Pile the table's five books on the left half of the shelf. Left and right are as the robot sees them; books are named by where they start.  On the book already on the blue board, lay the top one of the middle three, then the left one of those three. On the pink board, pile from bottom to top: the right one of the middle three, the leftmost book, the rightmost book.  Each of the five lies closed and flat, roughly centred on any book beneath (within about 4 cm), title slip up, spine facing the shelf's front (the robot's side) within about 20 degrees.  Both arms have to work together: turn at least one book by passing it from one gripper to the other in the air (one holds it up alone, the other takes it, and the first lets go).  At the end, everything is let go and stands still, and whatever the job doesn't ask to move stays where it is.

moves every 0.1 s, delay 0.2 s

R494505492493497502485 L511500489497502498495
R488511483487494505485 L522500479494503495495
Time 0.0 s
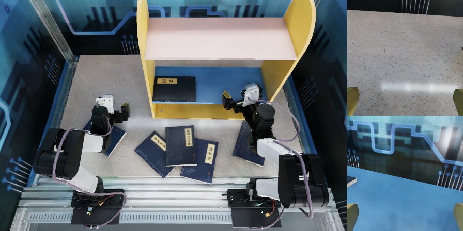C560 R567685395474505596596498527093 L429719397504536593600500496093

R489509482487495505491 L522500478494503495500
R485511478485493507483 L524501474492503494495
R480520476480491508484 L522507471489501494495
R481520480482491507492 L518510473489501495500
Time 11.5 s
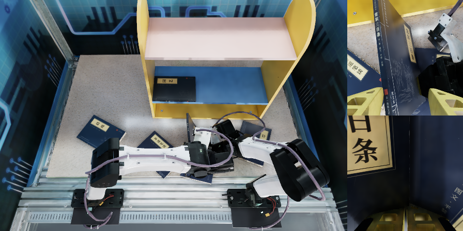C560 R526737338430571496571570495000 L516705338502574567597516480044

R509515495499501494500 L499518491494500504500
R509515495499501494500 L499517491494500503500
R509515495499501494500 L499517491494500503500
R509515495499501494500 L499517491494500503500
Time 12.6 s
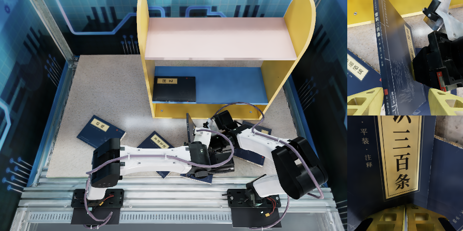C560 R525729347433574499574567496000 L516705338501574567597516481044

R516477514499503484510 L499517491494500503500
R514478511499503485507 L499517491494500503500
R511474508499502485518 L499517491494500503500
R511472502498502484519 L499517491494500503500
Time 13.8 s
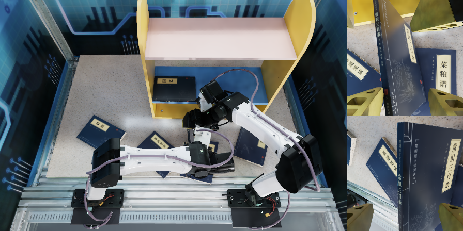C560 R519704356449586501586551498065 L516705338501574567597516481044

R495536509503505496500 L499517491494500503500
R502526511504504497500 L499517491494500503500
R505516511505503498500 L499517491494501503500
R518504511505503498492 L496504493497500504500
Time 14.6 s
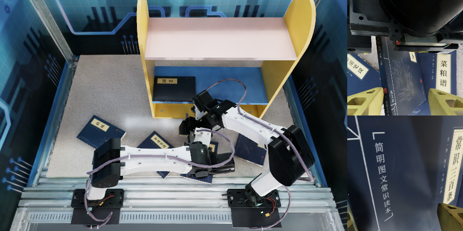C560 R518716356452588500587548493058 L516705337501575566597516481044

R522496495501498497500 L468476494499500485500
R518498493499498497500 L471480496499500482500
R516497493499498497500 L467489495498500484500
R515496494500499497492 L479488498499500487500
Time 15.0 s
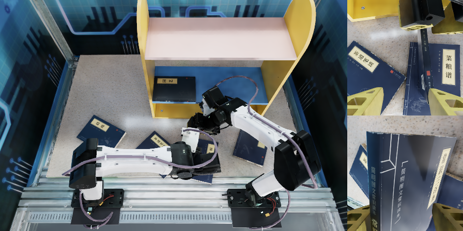C560 R524714359451587504587549494051 L506701334507576564598508480044

R512494494500499498492 L495489501500500490500
R509493495501500498488 L501494502500500494500
R507493496501500498492 L500498502500500497500
R507493497501500499461 L498498502
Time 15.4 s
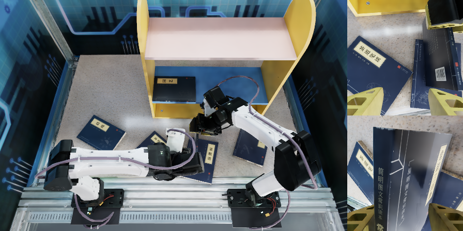C560 R526714358452588502588548495041 L500699332515576563598498479044

R508492498501500499465 L497498502
R508491498501500499486 L497497501
R507491499502501498493 L498495502
R507486500502501498493 L498495502
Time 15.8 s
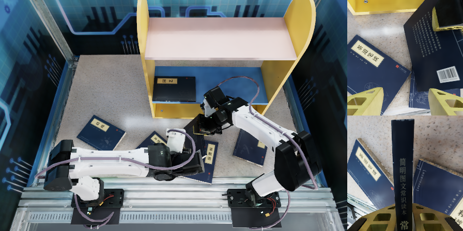C560 R526714357452588501588548495008 L500700332516576563598497479044

R507481500502501499493 L499497502
R509475502503501499493 L499499501
R509472503503501499493
R510473501503501499493
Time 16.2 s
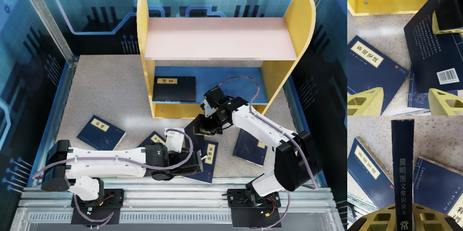C560 R526713356453588500588547494008 L500698332517576563598495479044

R511475501503501499493
R512478500503501499493
R511478500503500499493
R511478501504500499493
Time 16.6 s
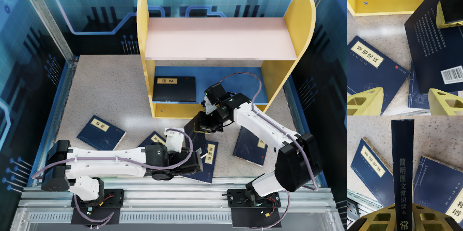C560 R526709357453588500588547494008 L500698332517576563598495479044

R511478501504500500493
R510481501504500500493
R509483501504500500493
R507485500503500500493
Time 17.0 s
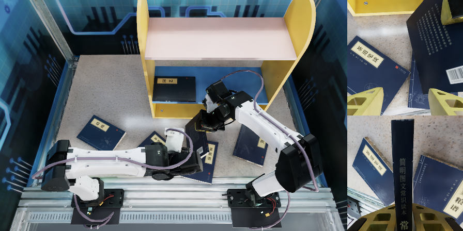C560 R527706357453588500588547494008 L500698332517576563598495479044

R507485501504500500493
R507485501504500500493
R506488501504500500493
R504493501
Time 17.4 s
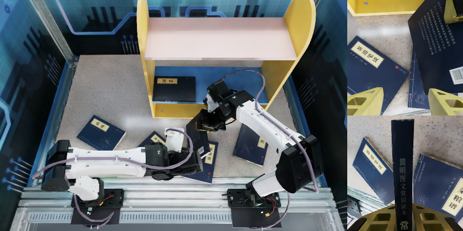C560 R528705357453588501588547494008 L500698332517576563598495479044

R503499501
R502502501
R501502502
R501502502
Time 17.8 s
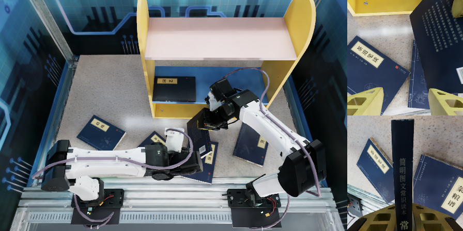C560 R529702357453588503588548496009 L500698333517576563598495479044

R500502502
R500502502
hold
hold
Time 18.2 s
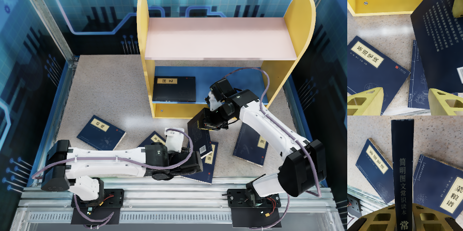C560 R530702357453588503588547495009 L500698333517576563598495479044

hold
R500490500502498498493 L497504498498497497492
R499478499505496496493 L493507496495495494492
R498476499509492493493 L489511494493493492489
R499482497512489490493 L486512492491492489493
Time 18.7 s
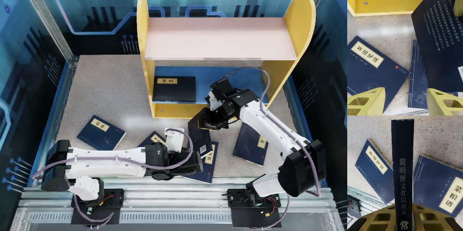C560 R530700357454589504589546496009 L500699332517576563598495480039

R499492492513486487493 L489509491490491486489
R501495492515485486493 L491508491489490484492
R502493495518485486493 L492508491489490484488
R501489498520484487493 L492510490489490485492
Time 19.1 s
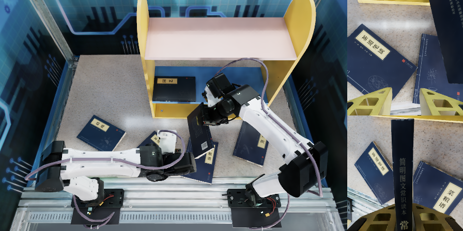C560 R529694358461591510592538510009 L495703331516579559599489487025

R501487500522484488493 L492510489489491485490
R500487501522484488493 L493510489489491485493
R500487502522485488493 L493510489488491484493
R499488503523485488493 L494509489488491484500
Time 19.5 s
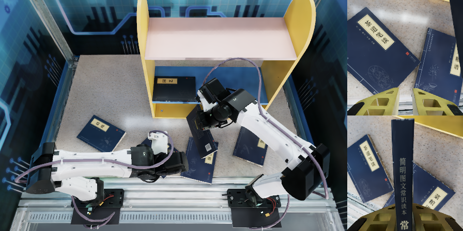C560 R528692357470594519592523530009 L491706328520582554598479497010

R499488505523485488493 L494510489488490485496
R499489506524485488493 L495510489488491485500
R498490507524485488493 L494511489488491485500
R497491507524485488493 L494510489488491485500
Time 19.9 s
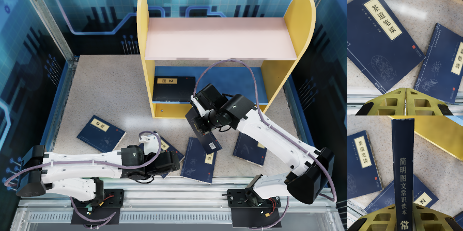C560 R528689356478593530588505548009 L487710326524584548595469507000

R497490508524486489493 L494509488488491485500
R497489509525486489493 L495509488487491486500
R496487509525486489493 L495510488487491486500
R496486509526487489493 L495511489487491486500
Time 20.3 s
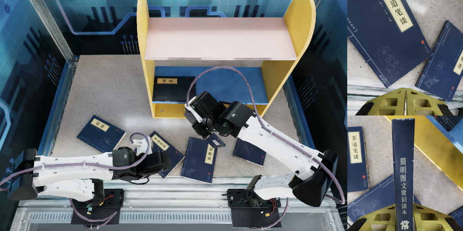C560 R527687356483589543577485562009 L483713323528586543590461519000

R495486509526489488493 L494511488487491486500
R496485508526490487493 L495510488487492486500
R495483509526492487493 L495509488487492485500
R496482509527494486493 L496509488487492485500
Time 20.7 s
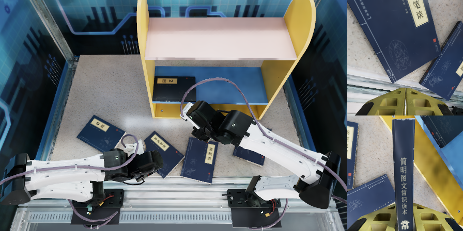C560 R526684355486582556563464568009 L480717321532587537584456531000

R498482509527495486493 L500506489490494488500
R498481508527495486493 L505503491493497491500
R499481508528496486493 L508500494495499494500
R499479507528496487493 L507501495496500495500
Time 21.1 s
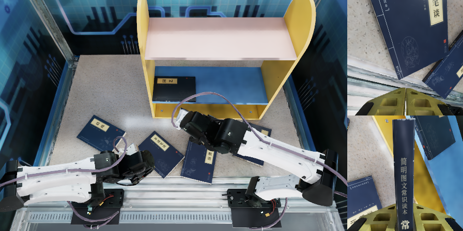C560 R523681355491572569547442566009 L477720318537587532577452541000

R500478506528496487493 L506501495497500495500
R500477506528496487493 L506501495497500495500
R499476506528496487493 L504501496498500496500
R499476505528496488493 L503499497499500497500
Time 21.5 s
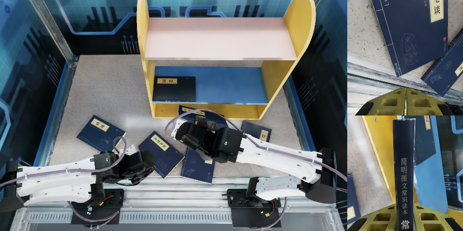C560 R522678355495558582530423556009 L478720318539587531576451543000

R497476508526497489493 L502498498
R496477511525497491493
R492480523521499494493
R490484532517500497493
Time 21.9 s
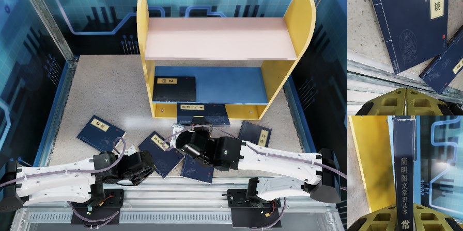C560 R520676355495541591511410542009 L479720317542586530574449544000

R487486541512502501493
R484493546508502503493
R481499538505499504493
R477498537503497506493
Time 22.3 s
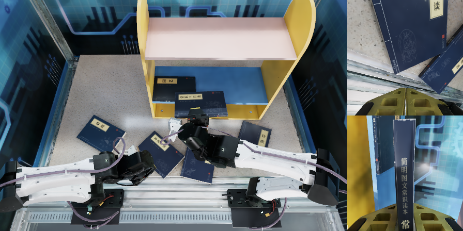C560 R519673364497531595502405531009 L479720317542586530573449544000

R475493538503497508493
R477490535503498509493
R476492536502498509493
R476495537501498509493
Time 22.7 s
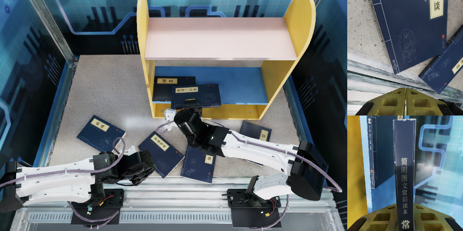C560 R515678376499533594499406533009 L479720317542586530573449544000

R479494531501498509493
R479498530500498508493
R480498528500498508493
R481497527500499507493
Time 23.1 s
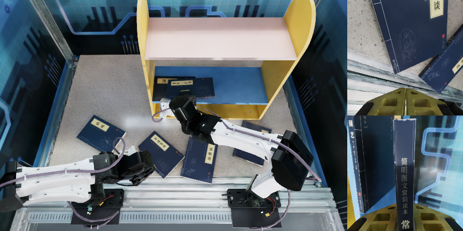C560 R511680386498537593500407537009 L479720317542586530574449544000

R484501524499499506493
R486503520499499506493
R488504517498499505493
R490505515498500505493
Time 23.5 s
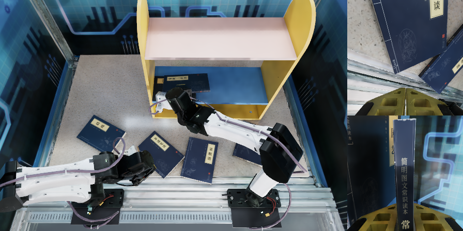C560 R507681394496539592502408539009 L479720317542586530574449544000

R492505512499500505493
R493505510499501505493
R493505509499501505493
R493505510499501505493
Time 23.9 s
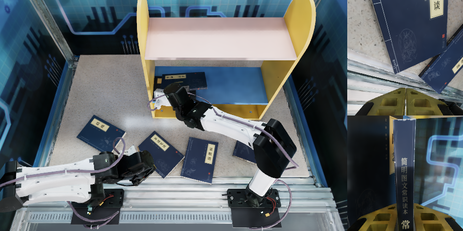C560 R505683398496542590502409542009 L479720317542586530574449544000

R493505510499501505493
R494503509500501505493
R495501507501501505493
R496501505501501505493
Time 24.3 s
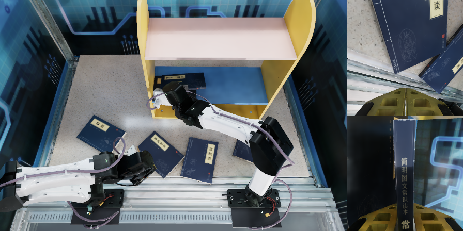C560 R504685400496545589502411545009 L479720317542586530574449544000

R496501505501501505493
R496501505501501505493
R496501504501501504493
R496501504501501504493
R496501503501501503493
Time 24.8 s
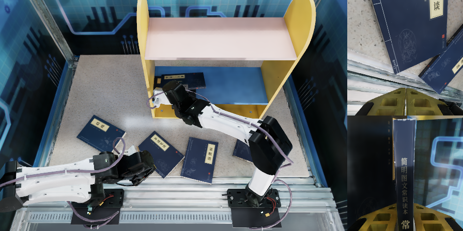C560 R504685400495545589503411545009 L479720317542586530574449544000

R497500503
R498499502
hold
hold
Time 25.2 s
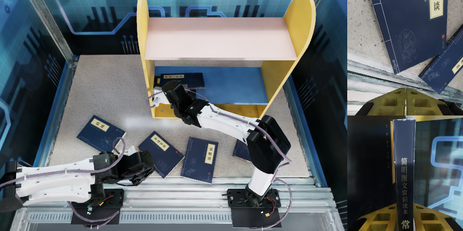C560 R503686401495544589506411545009 L479720317542586530574449544000

hold
R500499501499500500518
R500499503498500500518
R500501504495500500527
R501505503492499499513
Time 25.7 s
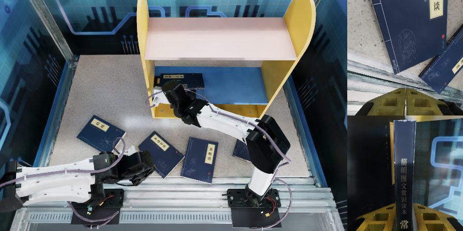C560 R503686402495544590506411544018 L479720317542586530574449544000

R503515500488499498507
R504525497485499497500
R504527479487499497500
R503525463489499497500
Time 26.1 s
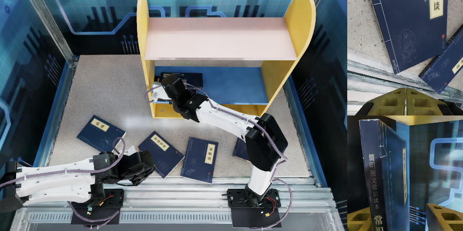C560 R502684404493547588508412547038 L479720317542586530574449544000

R504519460492500497500
R504513451494499497500
R506504447497500498500
R510504456498501497500
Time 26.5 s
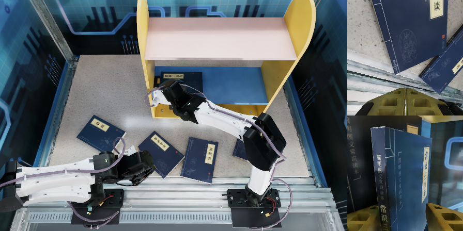C560 R502691400494554584508417554038 L479720317542586530574449544000

R512501470499502497500
R515506482499504497500
R516514483499503495500
R514517478499502495500
